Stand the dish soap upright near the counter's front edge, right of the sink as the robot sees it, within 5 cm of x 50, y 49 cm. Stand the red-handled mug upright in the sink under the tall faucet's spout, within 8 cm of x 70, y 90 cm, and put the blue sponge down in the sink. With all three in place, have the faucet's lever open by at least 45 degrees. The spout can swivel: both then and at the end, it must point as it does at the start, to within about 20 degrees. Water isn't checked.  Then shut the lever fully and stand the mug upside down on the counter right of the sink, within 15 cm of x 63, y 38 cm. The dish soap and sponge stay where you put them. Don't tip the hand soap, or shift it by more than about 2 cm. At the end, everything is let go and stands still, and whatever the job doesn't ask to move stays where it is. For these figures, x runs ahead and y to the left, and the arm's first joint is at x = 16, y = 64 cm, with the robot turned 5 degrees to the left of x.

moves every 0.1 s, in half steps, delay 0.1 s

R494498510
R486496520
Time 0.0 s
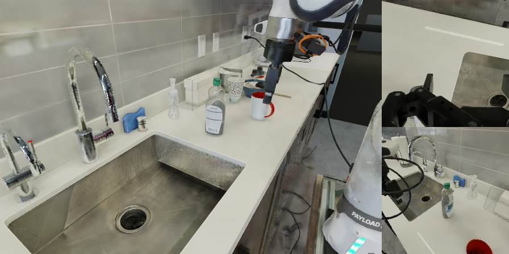C528 R559565407495600503461500408088e647485321

R465490551498502499500
R444482583
R417476621498504496500
R398474646496504495500
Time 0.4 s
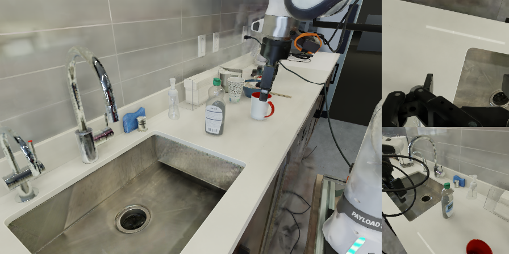C528 R556564412494600503460501408088e643482325

R383474663493502491500
R375476672493502491500
R380480668493502491500
R385480660495502492500
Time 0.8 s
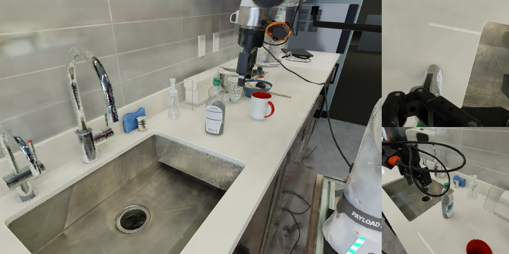C528 R543560431496600502458500409088e625473341

R404482636495502492500
R420480613495500492500
R442480582494500494500
R458480559495500497500
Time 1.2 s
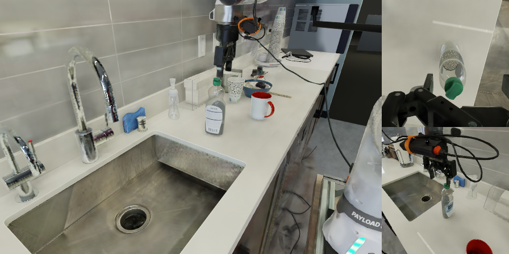C528 R530559450499600501456501410088e605472355

R475482534
R484484519
R490486508
R494486503
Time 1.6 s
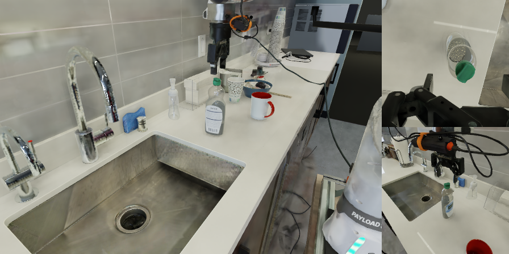C528 R526558455500600500456501410088e598473360

R496488502
R496488502
R496492502
R496496502
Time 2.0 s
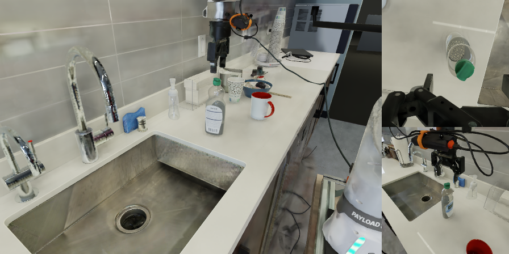C528 R526557455500600500456500410088e598473360

hold
hold
hold
hold
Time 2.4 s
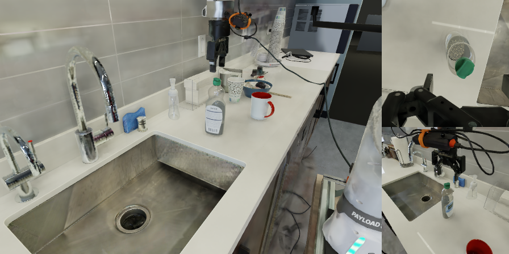C528 R526556456500600499456499410088e597473361

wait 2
R501514498
R499532497
R498568496500500500495
R497602494502500501495
R495616497503500502494
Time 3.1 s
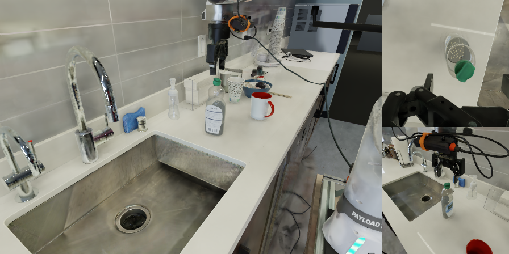C528 R526559455501600498456499410087e596473361

R497618498
R497592498
R498566499504500505500
R498536499504498505500
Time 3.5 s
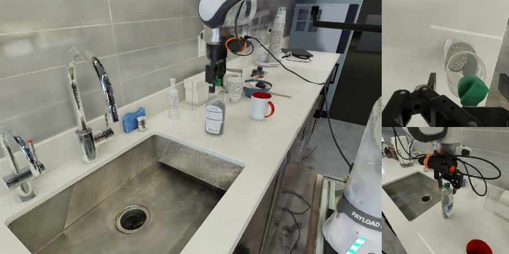C528 R525576455503600497456499410081e592474364

R498518499506498506500
R497510501506500506460
R498510499506500506460
R499510497504500505460
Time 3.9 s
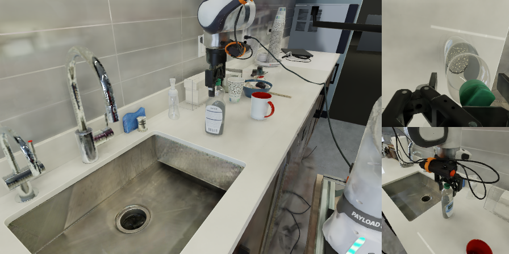C528 R525578455503600497457499410074e591475365

R499510497504500505460
R499510497504500505460
R499510497504500505460
R499510497504500505460
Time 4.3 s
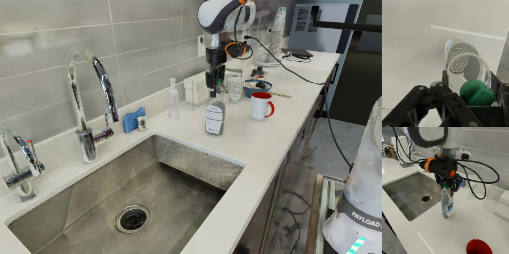C528 R525578455502600498457499410051e591475364

R501510498504500505460
R501510498
R501510498
R501510498
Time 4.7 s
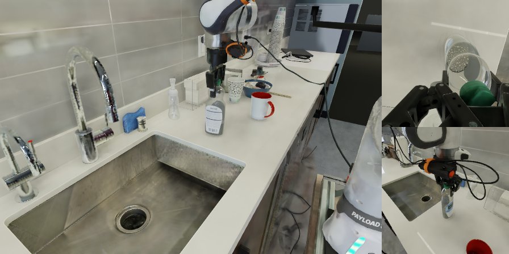C528 R525578455501600499456499410051e592474364

R501510498
R501510498
R501494498
R501478498
R518454485
R534428474
R575424440
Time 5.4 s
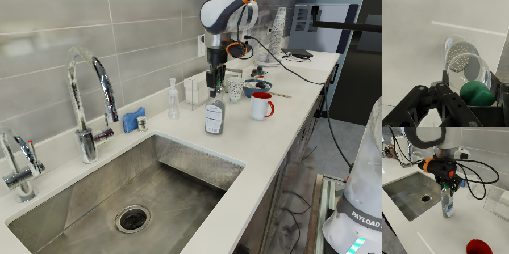C528 R525577455500600499456499410051e594474363

R617428409
R652440381
R671448364
R663458366
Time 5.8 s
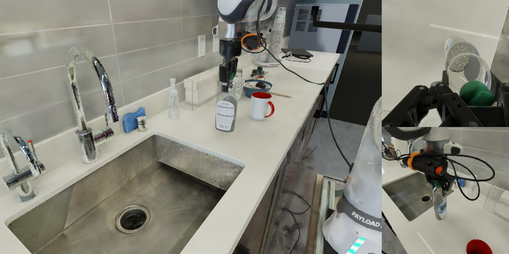C528 R538570445500600499458499409051e608472354

R649464374
R616490399504504498490
R589516425505504496490
R558528453505506496490
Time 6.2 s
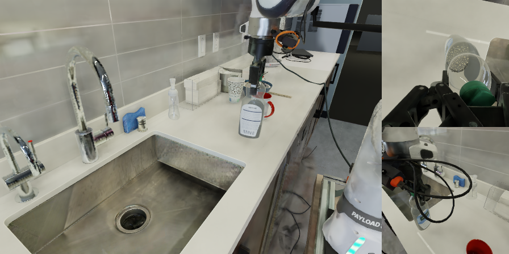C528 R555567431498600497459497409051e628474340

R537532477506506494490
R520518498508506495490
R514504508508506495490
R513492513508506495490
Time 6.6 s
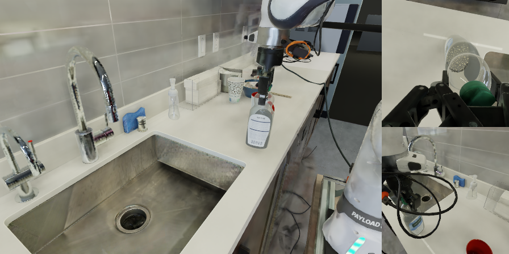C528 R561573423498600496459496409051e634476334

R511488516508506495490
R511486516508506495490
R511486516508506495490
R511492513506506497490
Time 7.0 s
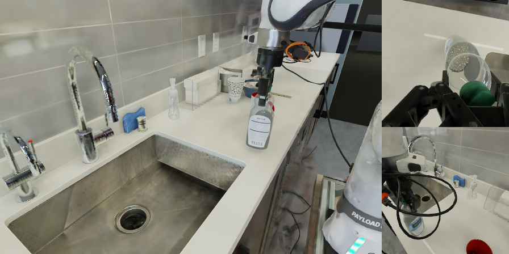C528 R561574424499600497458497409051e634476334

R507500509504504498490
R504512505
R501524503
R500534500
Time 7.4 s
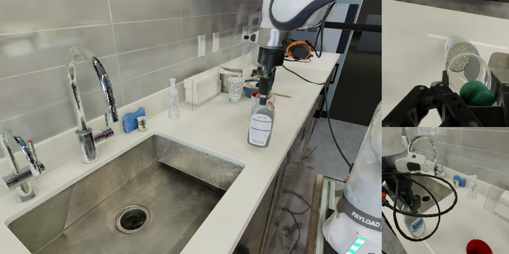C528 R562573425499600499457499410051e634476334

R502540501
R501538503
R502534504
R502524504
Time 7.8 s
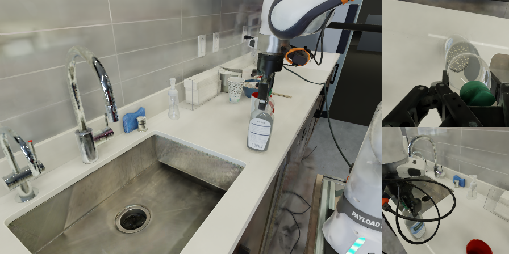C528 R562578424499600499457499410051e633476334

R502516504
R502514504
R502514504
R502514504
R502514504
R503514502
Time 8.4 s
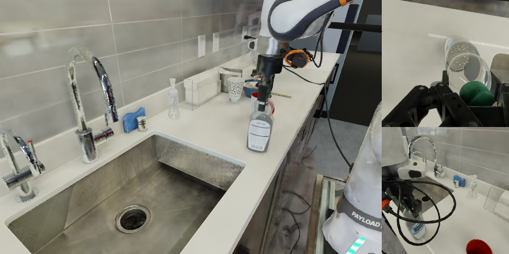C528 R562579425499600500456499410051e632476334

R503514502
R503514502
R503512502499500497530
R503510502499500497530
R503510502499500497530
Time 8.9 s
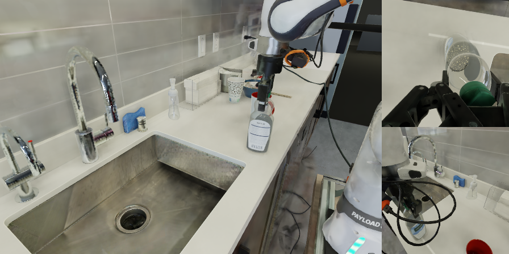C528 R562579425499600500456499410055e632476335

R503508499499500497522
R501490498498500499513
R499476497500500500505
R499436497
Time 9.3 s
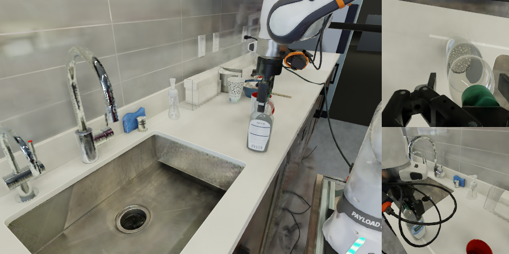C528 R562580425500600500456500410080e632475335

R499398497
R499370495
R498356492
R492382505493504500500
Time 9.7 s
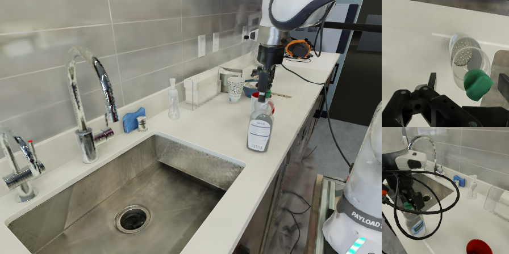C528 R562570427500600502456502410080e633476333

R484412519487508502500
R471462553480516502500
R461500586474522501500
R453530623469530498500
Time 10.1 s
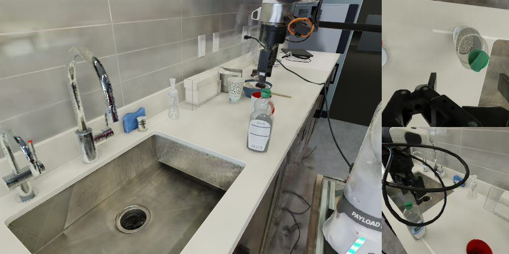C528 R562558432497600501451499413080e631476335

R444548650467534497500
R457556672471536494495
R471560683475536492495
R508558679483534490486
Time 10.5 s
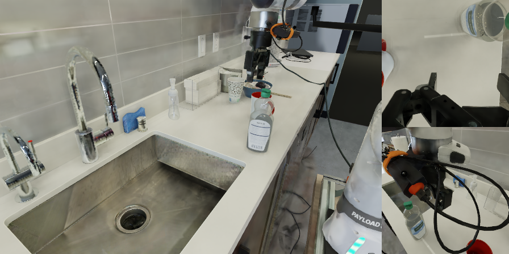C528 R559564449495599490437489423079e616471351

R541552671486532489490
R576544651491530488481
R597534634494528487489
R602526614495526488481
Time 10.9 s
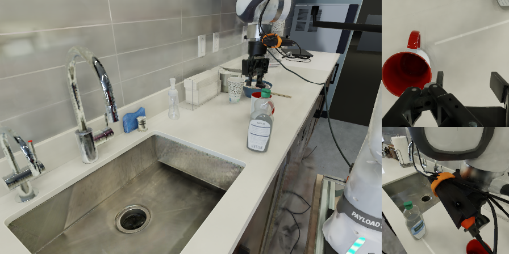C528 R568577477500599487420492441059e594477373

R597522599498522492490
R576516580497518494485
R558512567498514496493
R531504551498508499493
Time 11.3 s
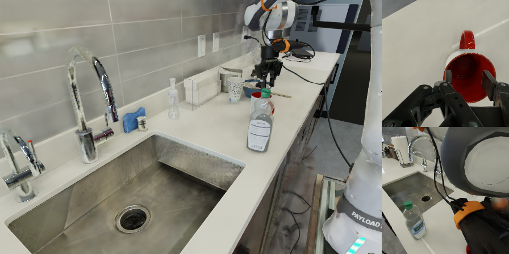C528 R587582492506599488412500453041e589483384

R511498537497504501500
R491492523
R481488512497498505500
R476486505496496507500
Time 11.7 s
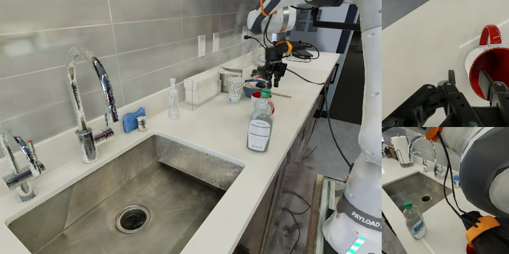C528 R593585497509599488410503457037e588486389

R476484502496496507500
R477484500496498507500
R477484500496498507500
R480486498494496506500
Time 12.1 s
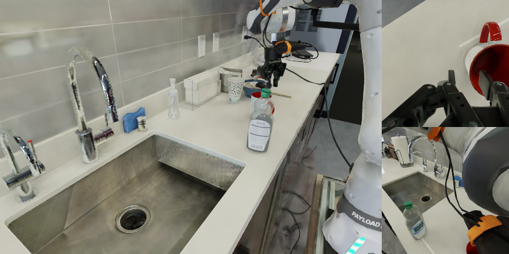C528 R592584498508599489410502457037e588487389

R486490496495496504500
R495496497
hold
hold
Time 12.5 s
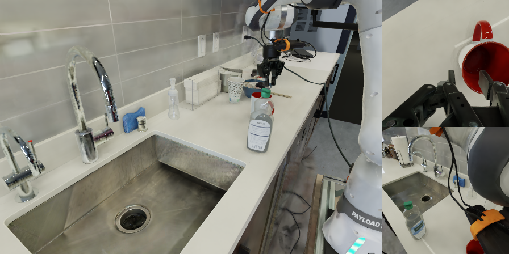C528 R590582497506599487410500456037e587487390

hold
hold
hold
hold
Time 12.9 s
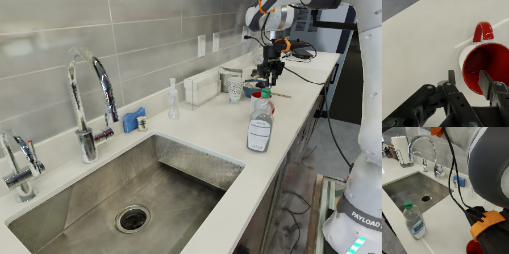C528 R590583497506599486410499456037e587487390

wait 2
R498516496
R496534495500498500500
R497566494
R497594494
R498592496
R498578499
